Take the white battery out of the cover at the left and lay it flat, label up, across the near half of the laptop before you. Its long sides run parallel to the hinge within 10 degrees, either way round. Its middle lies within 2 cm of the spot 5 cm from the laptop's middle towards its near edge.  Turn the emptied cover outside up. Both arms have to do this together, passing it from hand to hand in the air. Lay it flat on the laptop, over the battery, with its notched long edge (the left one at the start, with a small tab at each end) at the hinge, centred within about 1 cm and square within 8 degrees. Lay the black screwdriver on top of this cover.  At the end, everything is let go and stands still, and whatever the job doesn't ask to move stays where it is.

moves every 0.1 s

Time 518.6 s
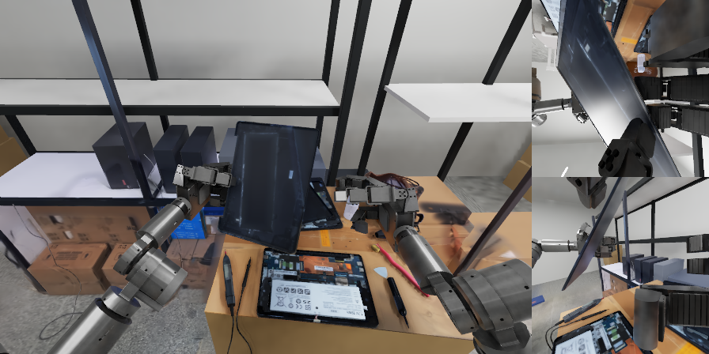C536 R546596363405499530478436427123e600630265 L486594378597485481524550583000e409621275 E500536

B496520508
B496520508
B495520508
B496514506
B497510504
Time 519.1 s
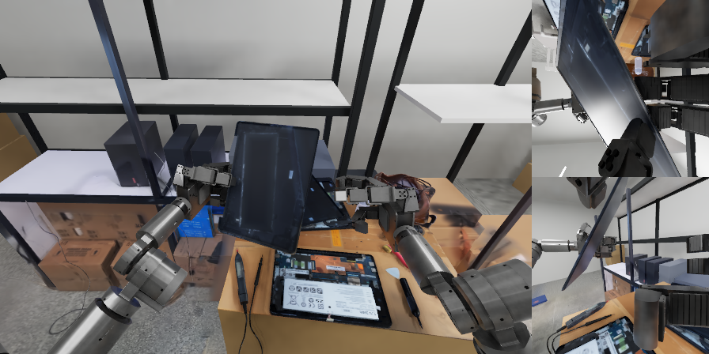C534 R544591366404499529478436427123e599625268 L484589380597485482523550583000e408616277 E500536

B498505503
hold
hold
hold
hold
R495497499501501499472
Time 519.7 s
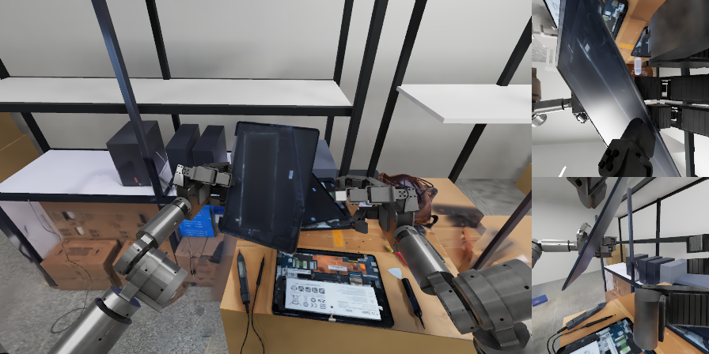C534 R544591366405499530478436427108e598625268 L485589380597485482523550583000e408616277 E500536

R489495498501502498472
R487495497501503498500
R488495497501503498500
R488495498500502498500
R493497499
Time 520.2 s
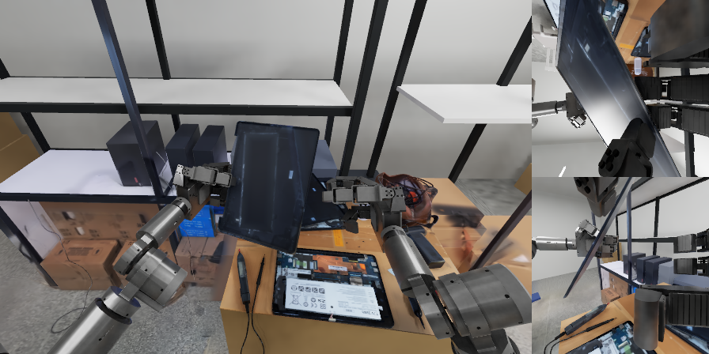C534 R538589364406503533473437427092e590624269 L485589380597485482523550583000e408616277 E500536

R493497499501502500474e484500494
R489496498501502499474e477499492
R487495497500502498507
R487494498501503498500
R488495498501503499500
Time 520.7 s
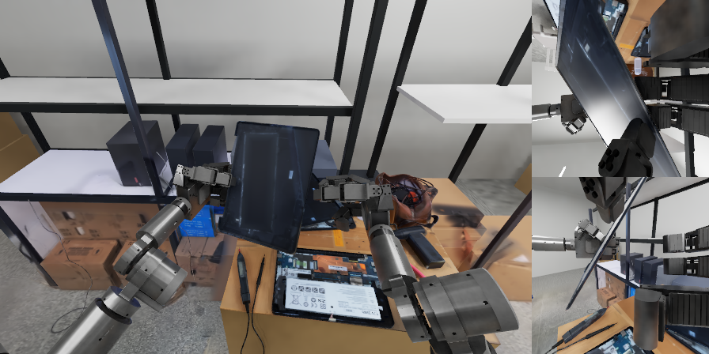C534 R532586363407505537468439427065e581623267 L485589380597485482523550583000e408616277 E500536

R494497499
R493498500500501499488e485499491
R490498501501501499488e481498489
R490497501
R491498500500501499500
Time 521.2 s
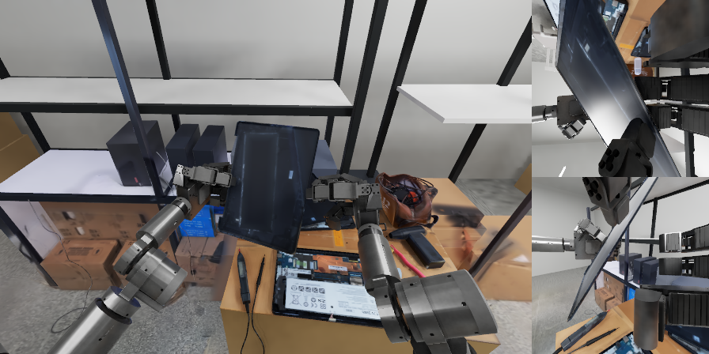C534 R527585363408506539465440428052e574622265 L485589380597485482523550583000e408616277 E500536

R492498500
R495498500
R496500501e492498495
R495501503e491498495
R494500503
